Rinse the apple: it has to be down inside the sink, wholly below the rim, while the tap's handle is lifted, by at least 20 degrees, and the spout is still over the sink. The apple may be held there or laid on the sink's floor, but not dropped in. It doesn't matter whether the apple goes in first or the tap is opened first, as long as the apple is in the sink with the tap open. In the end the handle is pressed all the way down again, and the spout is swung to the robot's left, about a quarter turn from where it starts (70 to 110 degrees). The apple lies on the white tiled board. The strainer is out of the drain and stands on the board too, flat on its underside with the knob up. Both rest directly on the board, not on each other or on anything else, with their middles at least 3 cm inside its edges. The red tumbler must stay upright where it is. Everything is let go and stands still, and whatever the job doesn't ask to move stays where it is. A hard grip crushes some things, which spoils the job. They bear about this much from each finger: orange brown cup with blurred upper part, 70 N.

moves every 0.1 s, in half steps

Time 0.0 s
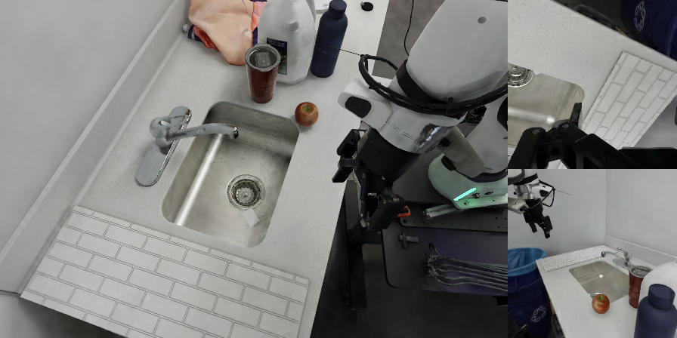C563 R537629298479595477515480403087e663547351

R480504517503504503480
R458506535504508504480
R428514557506512508483
R413516567509514511493
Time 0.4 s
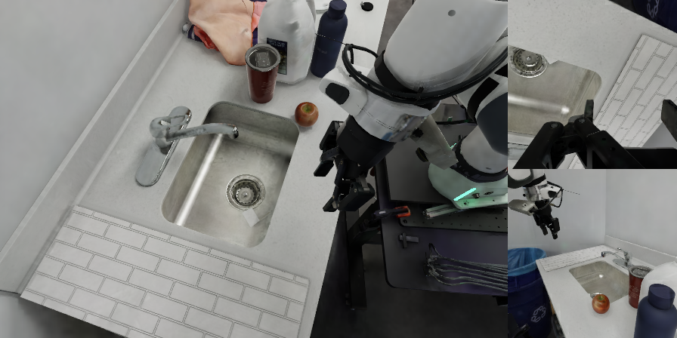C563 R527631307473595482509484402067e658546349

R405516576511516512500
R405516574512516511500
R402514574512516511500
R404516575512516511500
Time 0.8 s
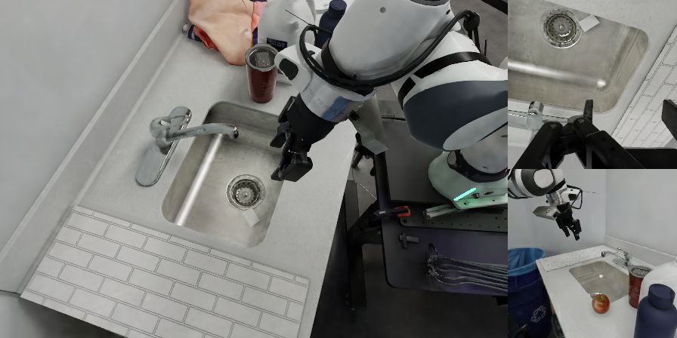C563 R507634324464593493498492400068e644544346

R404516575511516512500
R404516575511516512500
R404516575511516512500
R403514577509518511500
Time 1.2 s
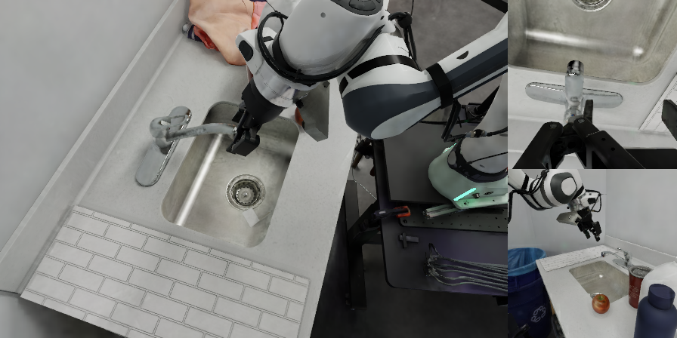C563 R487637341456590505486499401068e627545348

R403516577511518512500
R402518574512516511500
R407538562509512508500
R412554553506510505500
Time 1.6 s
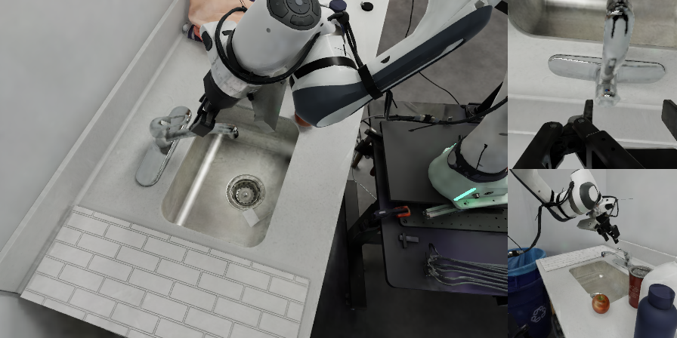C563 R468644355451586515476504403068e610549352

R435562531502504504500
R456558517
R472546507
R471540509
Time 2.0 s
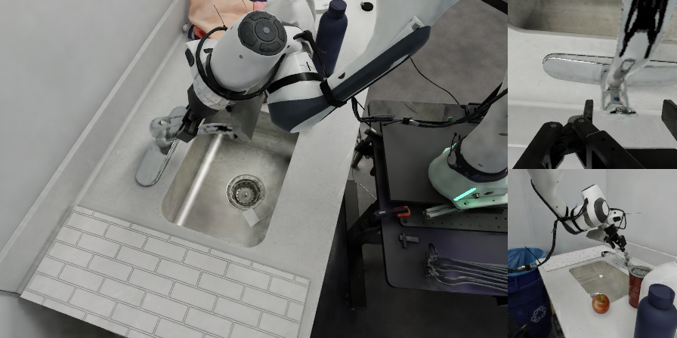C563 R459656359450585516475504403068e598555355

R480522504
R493506502
R501494499
hold
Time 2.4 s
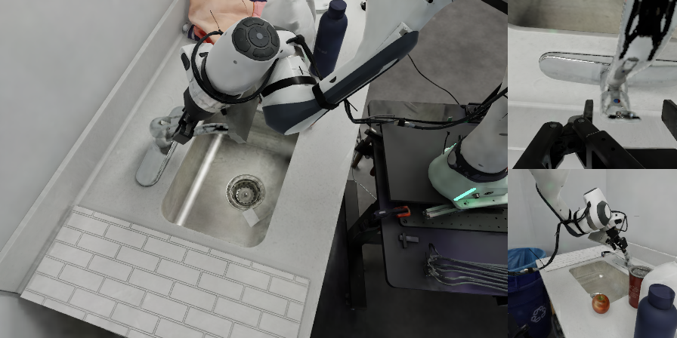C563 R457657359450585516475504403068e595557355

hold
hold
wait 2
R503494505501500501460
R506490511501500501460
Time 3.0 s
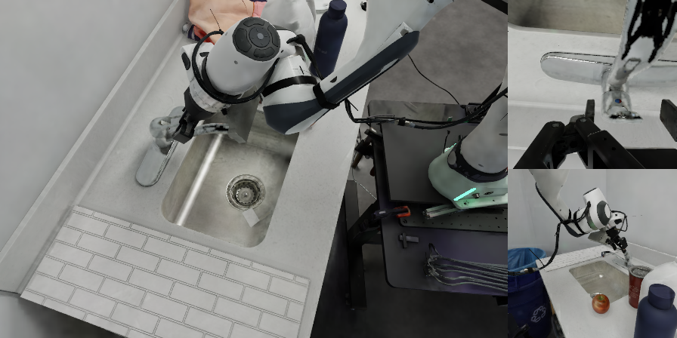C563 R457657360450585517475504403060e595557355

R505492507500500500460
R501498501499500499460
R499500499499500499460
R499500499500500500463
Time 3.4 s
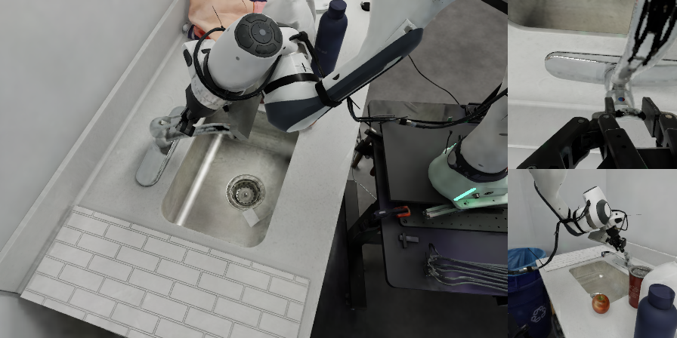C563 R458656361450585517475504403032e596556355

R493494502498500493468
R487488502495500485468
R479482505490500475468
R476478506490500472490
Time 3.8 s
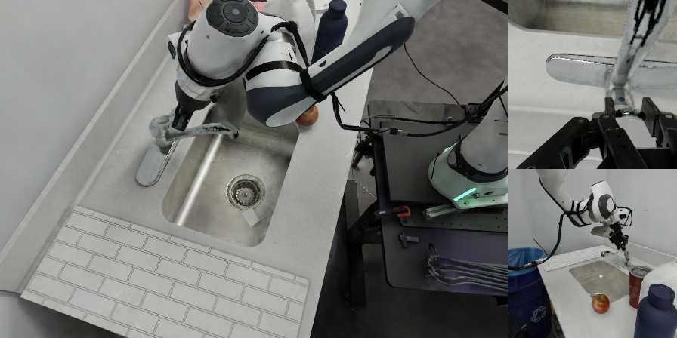C563 R456654361461591514475504403032e593559356

R471478506490500472490
R469480505489500474490
R469482505489500477490
R469484505490502481490
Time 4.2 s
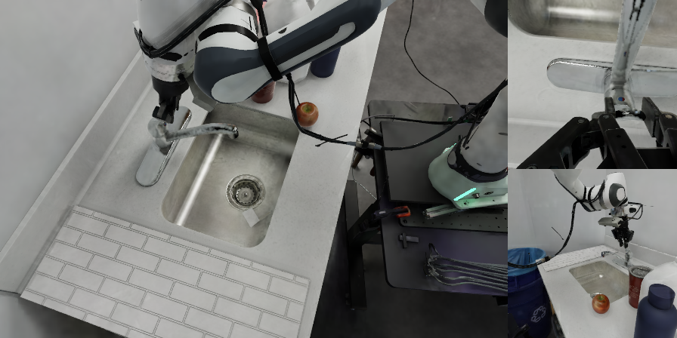C563 R452651363480598508476503403032e585566358

R477488501495502490490
R484494500
R490496499
R491496498
R491496498
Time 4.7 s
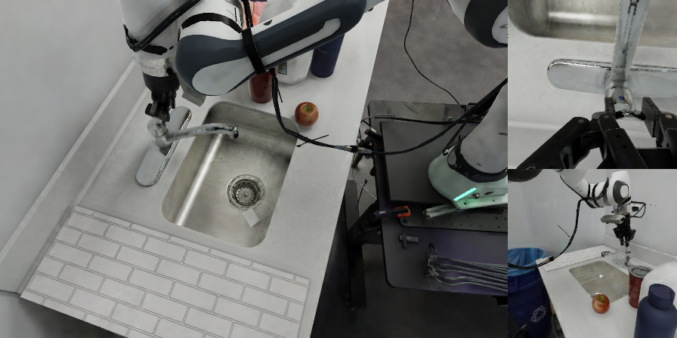C563 R451650363484599507476503403032e581569359

R491496498
R493498499
R493498499
R494498498
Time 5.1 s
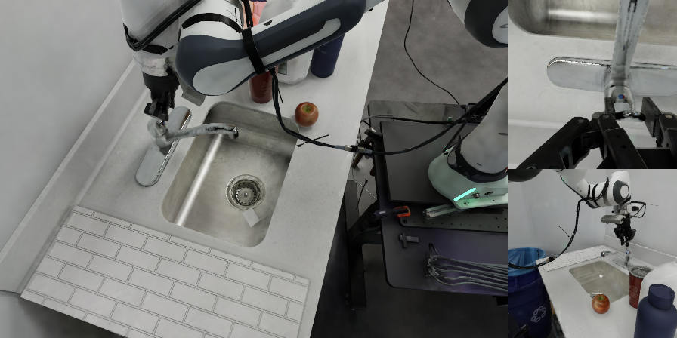C563 R451650363483598507476502403032e581569359

R496498499
R497498497
hold
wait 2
R500498497499500501540
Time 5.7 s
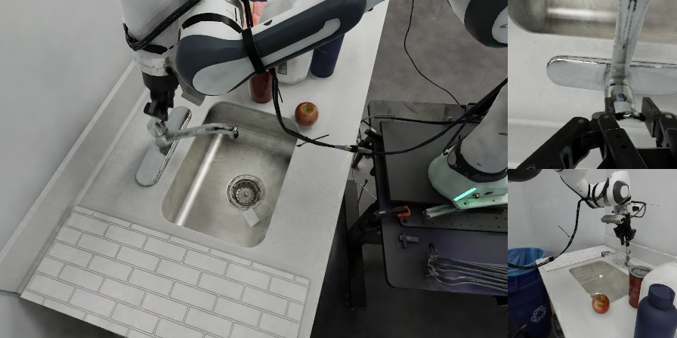C563 R450650363483598507476502403032e581569359

R500496497499500501540
R526480491499496499540
R566470492501494493540
R600454490500492494539
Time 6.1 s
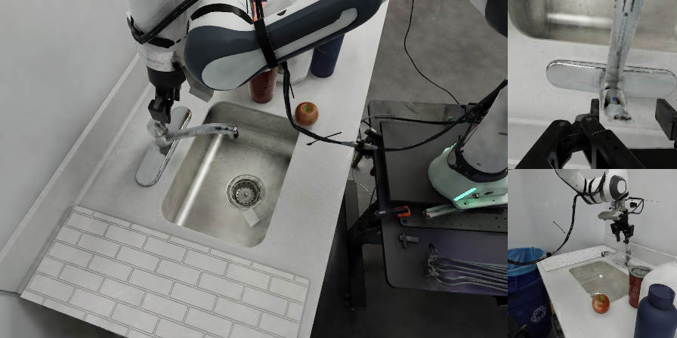C563 R454646361482598505478501402057e585565358

R621454493501490496530
R633484516501490493521
R634510533500490494512
R630528546500490494500
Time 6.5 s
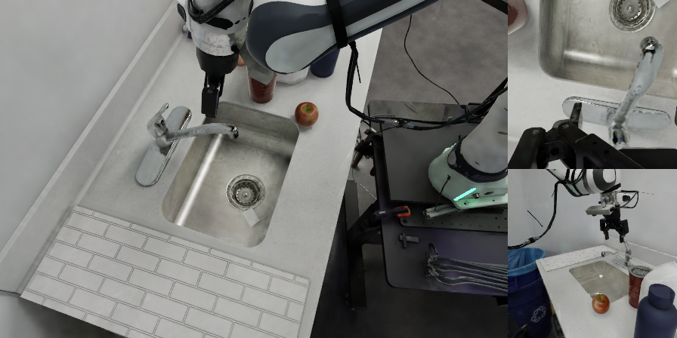C563 R479640362486599504486502401087e606551355

R630528546501490496500
R631524542501490496500
R630526543498490496500
R632528545500490494500
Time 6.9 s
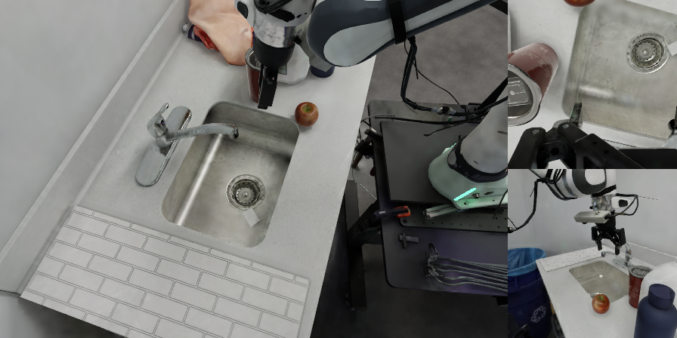C563 R505644371488599504493503400087e626545350

R632526545500490494500
R623536539501488496500
R616548538500488494500
R580572528500494497500
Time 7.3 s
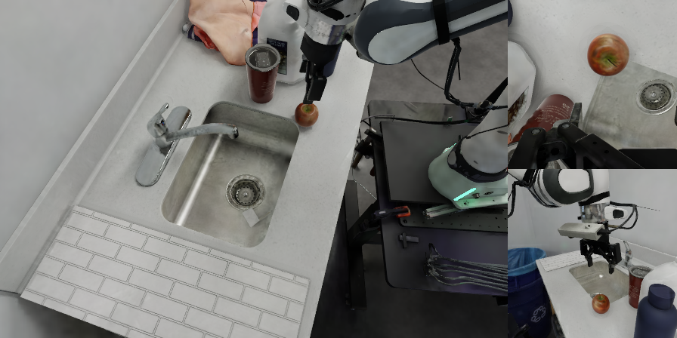C563 R531653380492600503502503400087e642544346

R547584520
R519584509
R507572507
R502536504
